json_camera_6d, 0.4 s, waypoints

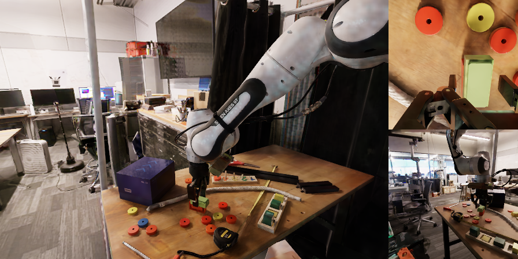R 20 266 727, 3 97 25, -47 23 -85, 54. Camera 487, -3 -97 -25
{"arm": {"position": [0.020, 0.266, 0.727], "rotation": [0.884, 0.095, -0.457, -0.466, 0.232, -0.854], "gripper": 0.054}}

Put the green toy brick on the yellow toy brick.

{"arm": {"position": [0.020, 0.266, 0.727], "rotation": [0.884, 0.095, -0.457, -0.466, 0.233, -0.854], "gripper": 0.014}}
